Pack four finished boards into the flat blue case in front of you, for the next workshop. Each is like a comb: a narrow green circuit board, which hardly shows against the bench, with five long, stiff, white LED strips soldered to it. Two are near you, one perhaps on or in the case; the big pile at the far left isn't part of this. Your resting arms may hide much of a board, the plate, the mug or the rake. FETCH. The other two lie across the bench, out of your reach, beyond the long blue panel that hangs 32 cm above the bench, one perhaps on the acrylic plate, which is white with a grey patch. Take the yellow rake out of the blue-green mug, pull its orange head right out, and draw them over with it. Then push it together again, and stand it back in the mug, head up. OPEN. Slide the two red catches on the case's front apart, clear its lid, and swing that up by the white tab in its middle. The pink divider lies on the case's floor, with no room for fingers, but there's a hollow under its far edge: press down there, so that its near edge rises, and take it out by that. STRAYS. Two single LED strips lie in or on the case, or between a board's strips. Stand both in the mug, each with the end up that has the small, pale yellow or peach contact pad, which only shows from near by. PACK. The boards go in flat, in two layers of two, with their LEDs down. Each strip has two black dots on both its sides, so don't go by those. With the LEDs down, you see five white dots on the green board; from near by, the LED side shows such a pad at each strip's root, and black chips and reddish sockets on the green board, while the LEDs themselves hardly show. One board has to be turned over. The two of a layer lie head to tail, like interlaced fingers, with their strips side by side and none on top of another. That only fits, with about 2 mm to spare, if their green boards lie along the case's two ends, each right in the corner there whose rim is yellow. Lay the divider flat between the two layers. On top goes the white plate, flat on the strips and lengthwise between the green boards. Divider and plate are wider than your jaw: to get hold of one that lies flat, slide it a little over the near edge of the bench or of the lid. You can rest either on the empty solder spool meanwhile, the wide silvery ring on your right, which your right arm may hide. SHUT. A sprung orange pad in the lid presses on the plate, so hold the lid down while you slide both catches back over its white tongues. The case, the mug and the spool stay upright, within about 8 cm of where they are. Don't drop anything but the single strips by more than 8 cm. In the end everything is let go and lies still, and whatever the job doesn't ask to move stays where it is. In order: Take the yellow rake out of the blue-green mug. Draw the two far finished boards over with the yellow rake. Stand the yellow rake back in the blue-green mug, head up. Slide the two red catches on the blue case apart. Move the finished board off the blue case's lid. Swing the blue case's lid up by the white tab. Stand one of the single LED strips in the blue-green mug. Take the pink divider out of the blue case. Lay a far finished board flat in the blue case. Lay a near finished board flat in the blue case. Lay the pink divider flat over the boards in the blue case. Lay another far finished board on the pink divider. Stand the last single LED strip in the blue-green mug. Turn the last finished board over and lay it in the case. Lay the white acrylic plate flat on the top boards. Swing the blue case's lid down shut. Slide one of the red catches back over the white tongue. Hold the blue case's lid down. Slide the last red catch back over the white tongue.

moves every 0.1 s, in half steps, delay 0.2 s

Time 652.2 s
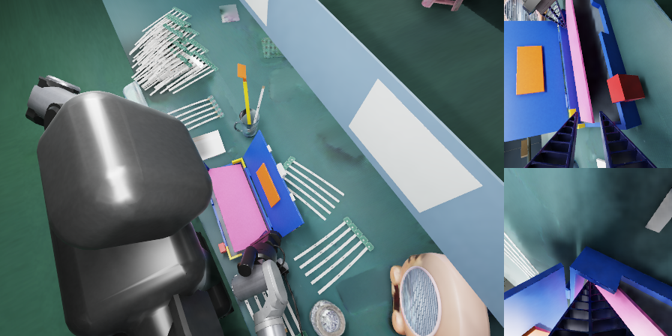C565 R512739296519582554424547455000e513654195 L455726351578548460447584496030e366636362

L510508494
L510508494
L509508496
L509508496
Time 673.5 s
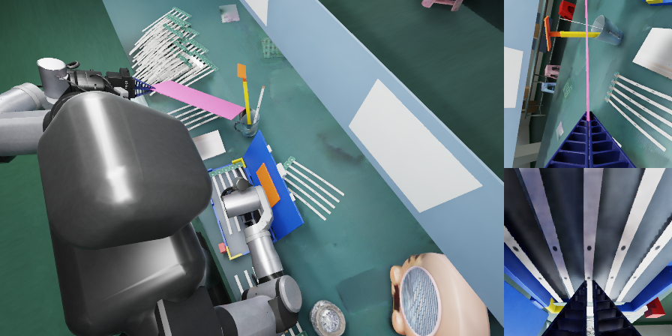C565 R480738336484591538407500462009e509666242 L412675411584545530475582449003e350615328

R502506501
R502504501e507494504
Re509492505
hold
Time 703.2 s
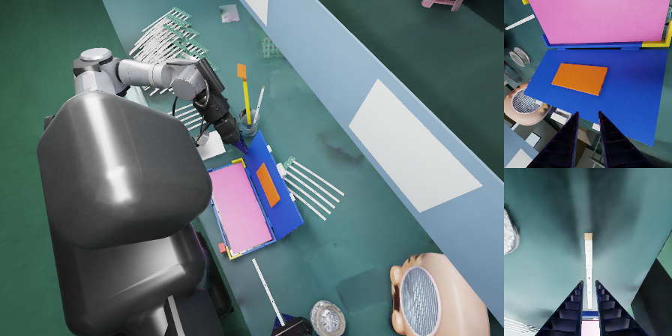C565 R520733227487595527410500457019e514610174 L496687352546580461494547588027e395634387

L561486499516524499500
L556486499512520499500
L556494499511518501500
L565500500515522501500
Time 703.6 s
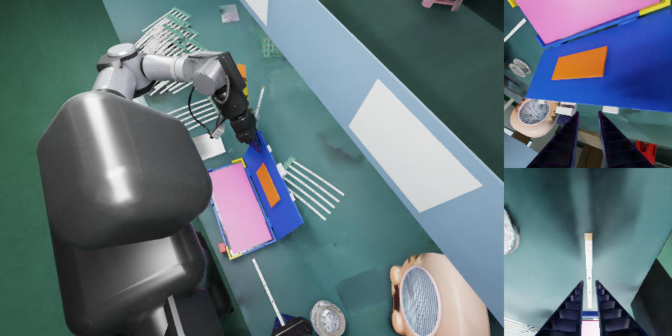C565 R520733227487595527410500457019e514610174 L507683351540584463508537593027e413634391

L558500500513518500500
L555510501513518500500
L562520502513522500500
L558518500511520501500
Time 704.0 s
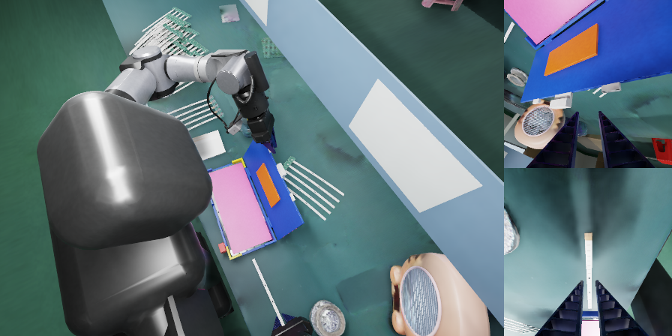C565 R520733227487595527410500457019e514610174 L519684351534588466522528594027e430636390

L555524501513518502500
L557532502514520503500
L555534501513518502500
L553540502511516501500e560510461
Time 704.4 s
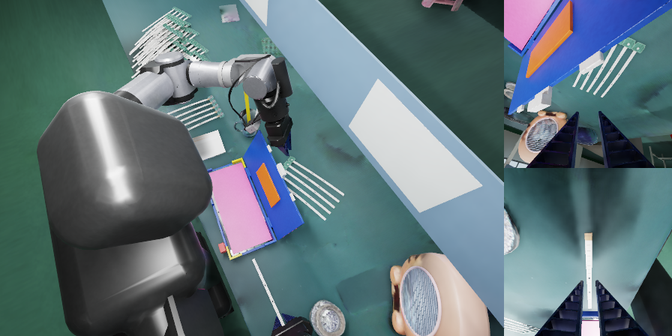C565 R520733227487595527410500457019e514610174 L531689351528591470537519591027e445637385

L551548501511518501500
L549550500511518501500
L529528504508510502500
L521536502506508501500
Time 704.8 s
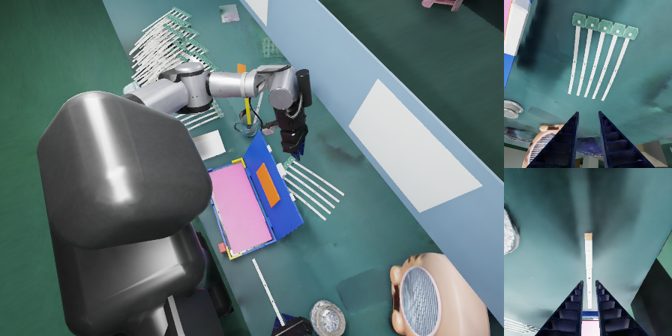C565 R520733227487595527410500457019e514610174 L542698351524594474550511586027e458638377

L527554500510512498500
L529566497510514498500
L519540498507508499500
L507544499504504500500
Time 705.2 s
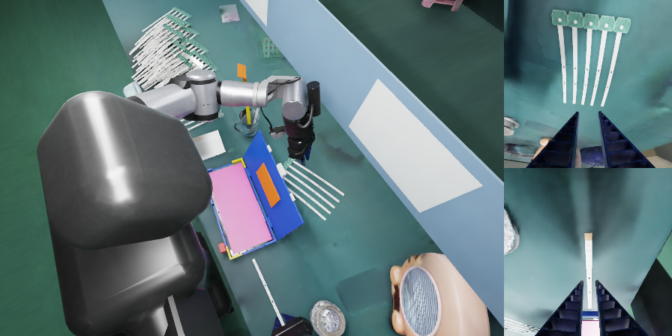C565 R520733227487595527410500457019e514610174 L548707351522595479558505581028e464639371

L505558496506506496500
L498568495508506497500
L498546495
L496538495
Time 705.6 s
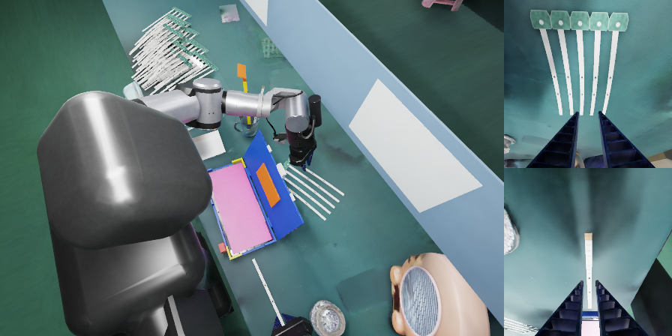C565 R520733227487595527410500457019e514610174 L550718350523596482563499578028e467642366

L492536498502500496500
L488536496
L492528494e490522493
L496522495501500498500
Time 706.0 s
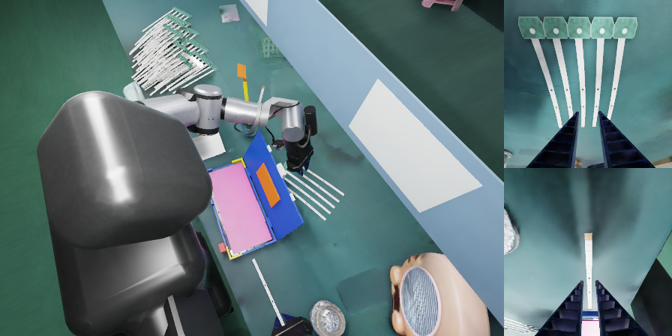C565 R520733227487595527410500457019e514610174 L549726350524596484563497577028e466646364

L495516497
L497512496
L499510497
L497512496501500498500
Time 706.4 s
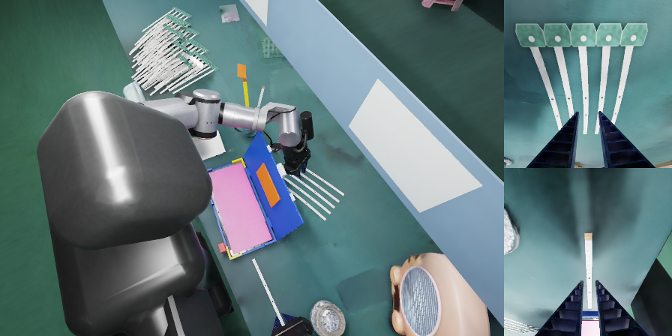C565 R520733227487595527410500457019e514610174 L548730349525596485563496577028e464649363

L496512498
L495512497
L498508499
L499504497
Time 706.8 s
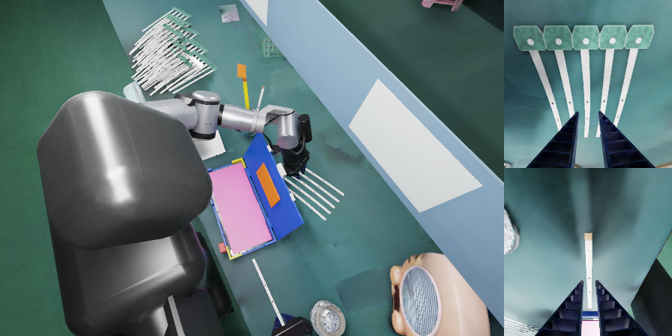C565 R520733227487595527410500457019e514610174 L547733349526596485563495577028e464650363

hold
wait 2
L503516499
L503528499
L502526501
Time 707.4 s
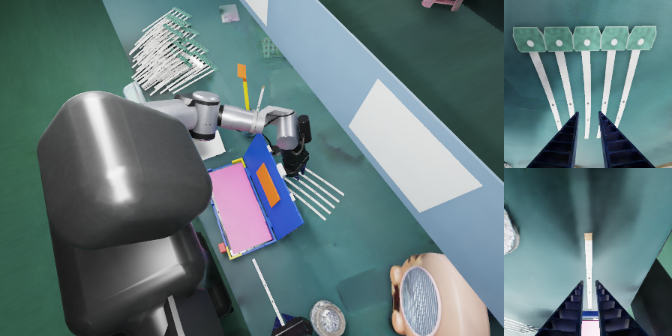C565 R520733227487595527410500457019e514610174 L547734348526595485564495577028e464651362

L502520501
L502516501
L500514500
L500512500
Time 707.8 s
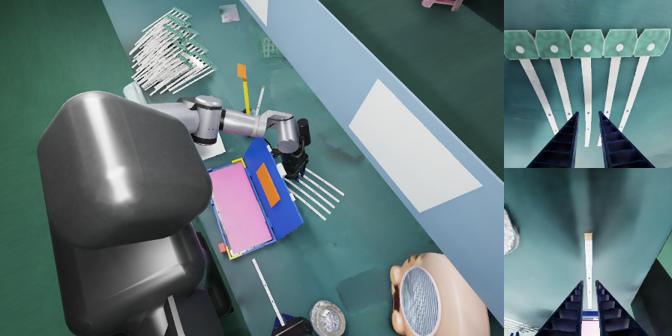C565 R520733227487595527410500457019e514610174 L548739348526596485564495577028e465652359

L500508500
L500508500
L502510501
L502510501
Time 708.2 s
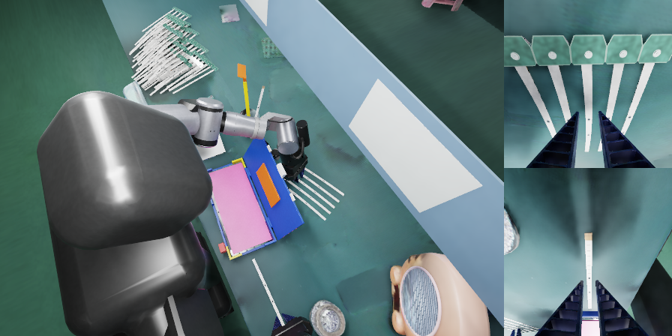C565 R520733227487595527410500457019e514610174 L547741348526596485564495577028e466652358

L500508500
L500500500
L500500500
L499496497
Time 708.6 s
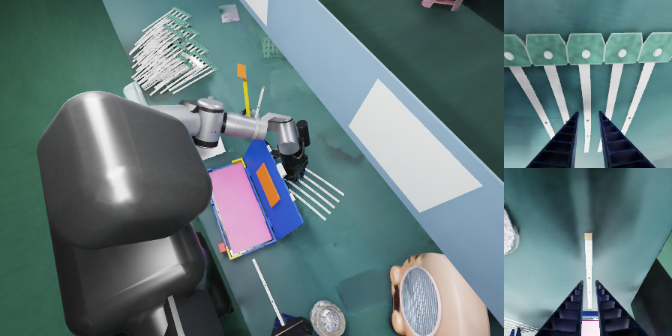C565 R520733227487595527410500457019e514610174 L548741349526595485564494577028e466652357

L501492498
L502494501
hold
hold
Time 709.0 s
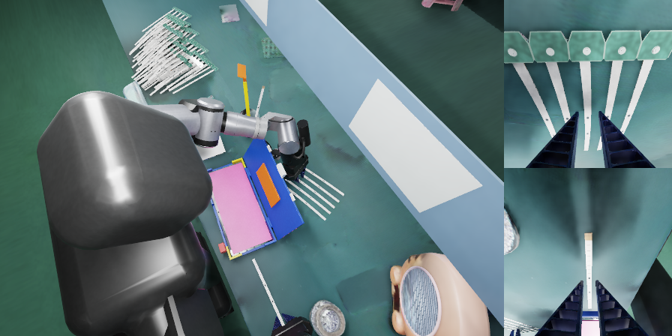C565 R520733227487595527410500457019e514610174 L548741348526595485563495577028e466652358

L499502502500500500490
L497504501500500500490
L498506499500500500494
L498506499
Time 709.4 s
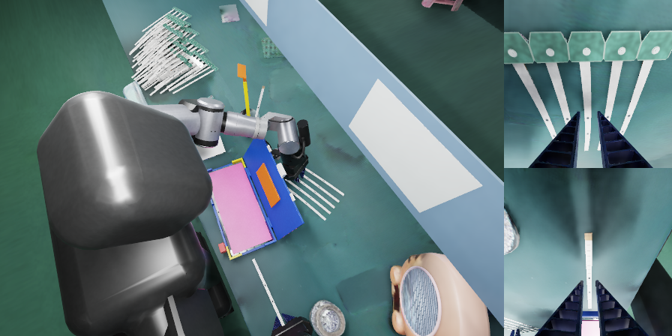C565 R520733227487595527410500457019e514610174 L548741348526596485564495577022e466652358

hold
hold
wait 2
L500500500500500500481
L500498500500500500481
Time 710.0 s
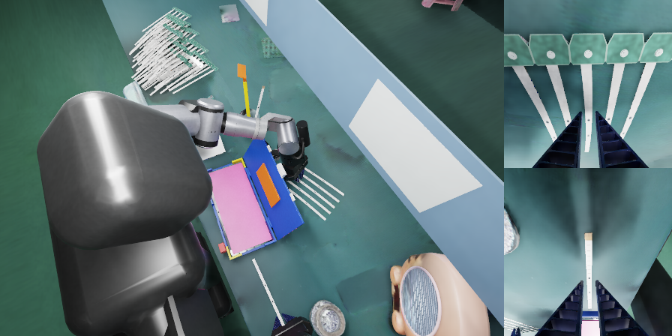C565 R520733227487595527410500457019e514610174 L548742348526596485564495577019e466652357

L500498500500500500492
L500498500500500500492
L500500500500500500492
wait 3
R499520502500500500507 L500484500
R499538502500502500507 L500470500
R497528501 L503478499
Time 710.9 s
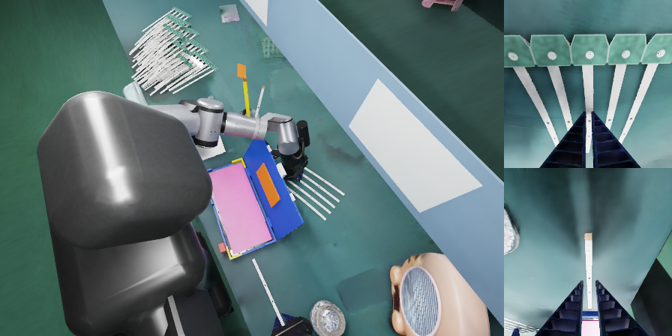C565 R521734227487595527410500457020e514611175 L548741348526596485563495577009e466652358

R499514497 L502478496
R501512498 L500472500
R498512499 L503470499
R500510500 L503474499
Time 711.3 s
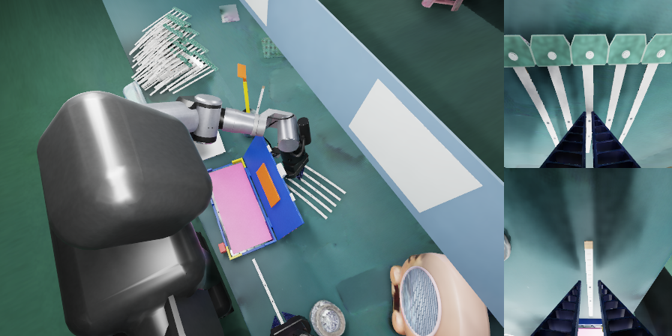C565 R520739227487595527410500457025e515615175 L547736348525596485563495577009e465651361

R500508500 L505478498
R500506500 L504482500
R500506500 L504484500
R500506500 L504486500
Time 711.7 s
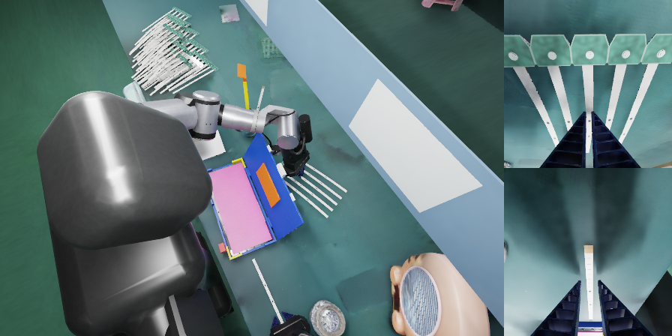C565 R520740227487595527409500457025e515616176 L547732348525596486564495577009e464650363

R498506499 L504490497
R498508499 L504494497
R500510500 L503496499
R500510500
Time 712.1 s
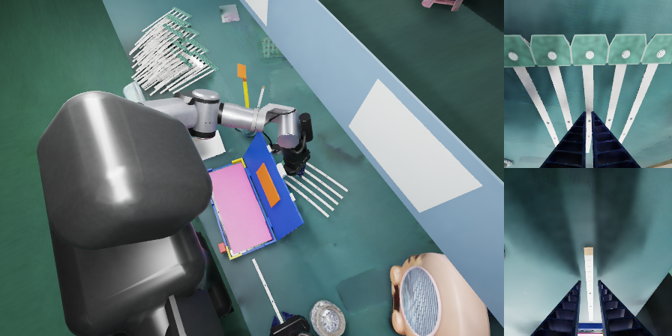C565 R520741227487595527409500458025e515617176 L547730348525596486564495577009e464649364

R500506500
hold
hold
hold
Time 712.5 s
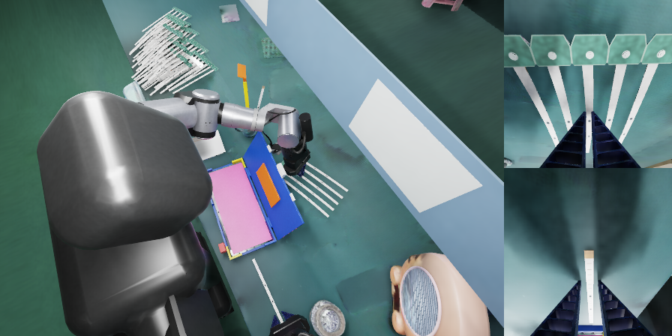C565 R520742227487595527409500458025e515618176 L548730348526596485564495577009e464649364

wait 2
L513464497506512492492
L525428495514524485492
L529408492518530482492
L522406491519530485492
L514402494516524490492
L508402493513520493492
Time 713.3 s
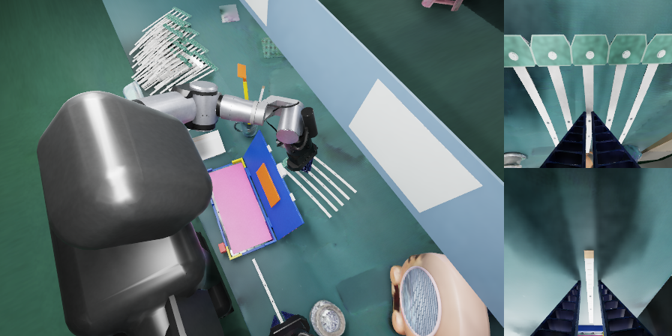C565 R520742227487595527409500458025e515618176 L552715348533594490574481565009e463645368

L500400496509516496492e505472512
L491400495507512499492e507472508
L480402495504508502492
L471404496502504505492
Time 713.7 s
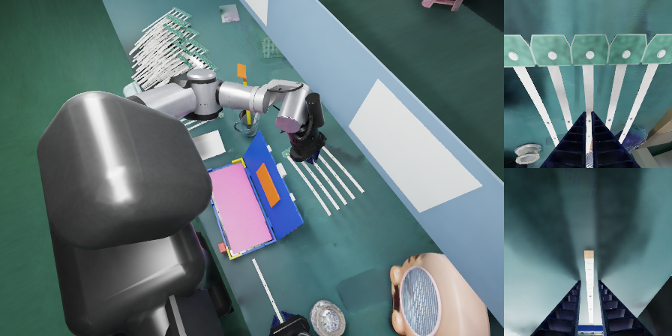C565 R520742227487595527409500458025e515618176 L552695347535594493581474553009e464637372

L454416497500500509492
L441424492496498512492
L434450489493496510492
L437472486492496507492
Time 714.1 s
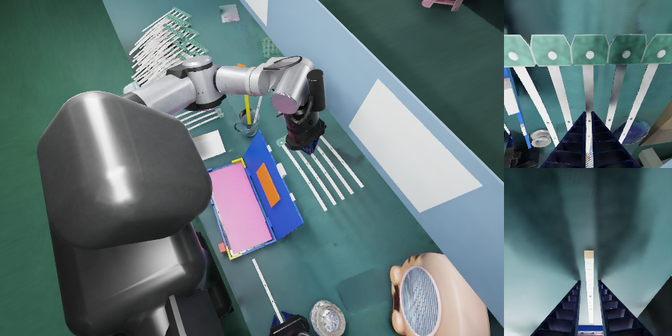C565 R520742227487595527409500458025e515618176 L544676346529596493583479551009e464630375

L439488487492498507492e466480532
L440496485494500504492e456478538
L435504487495500502492
L436510481492502503492
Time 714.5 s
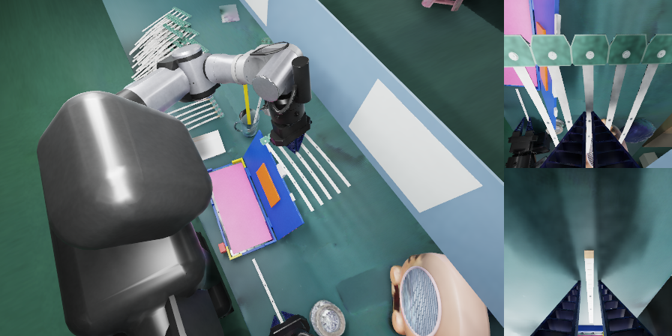C565 R520742227487595527409500458025e515618176 L531670343524596487583487555009e458626381

L438508482494502499492
L434508480495504497492e443492529
L438508480495506497492e443488527
L437514483496506498492
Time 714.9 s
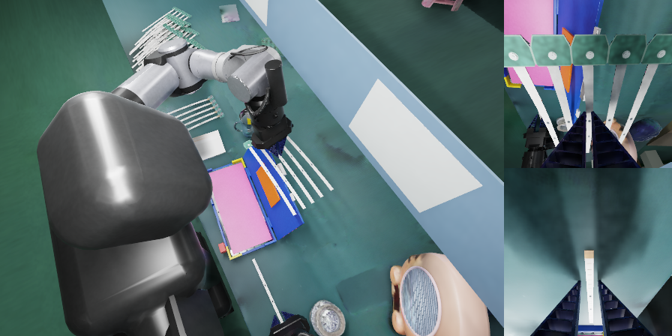C565 R520742227487595527409500458025e515618176 L517671340523596483583490555009e448627387

L432516479496508498492
L438514482496508498492
L441524484498508499492
L440534485498510499492
